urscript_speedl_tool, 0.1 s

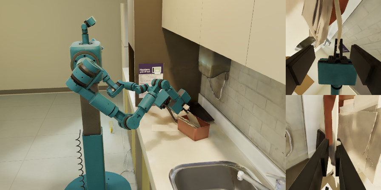R 295 697 1600, 55 74 40, -64 67 -38, 9. L 216 697 1687, 64 22 -74, 66 -65 38, 54. Camera 884, 0 34 94, 100 0 0

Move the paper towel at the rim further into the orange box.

speedl(in_tool([-0.006, 0.022, -0.005, 0.00, 0.00, 0.00]), a=5) # right
rq_move(247) # right
speedl(in_tool([0.000, 0.000, 0.000, 0.00, 0.00, 0.00]), a=5) # left
rq_move(65) # left
